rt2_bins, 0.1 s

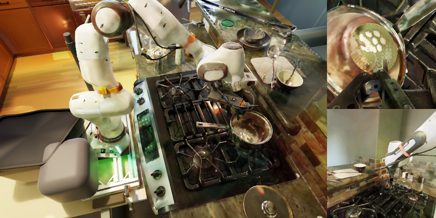R 567 -95 360, 19 -28 -94, -58 74 -34, 44. Camera 144 -530 1105, 12 58 -80, 98 -20 0

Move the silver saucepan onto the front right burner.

0 129 127 125 128 128 128 128
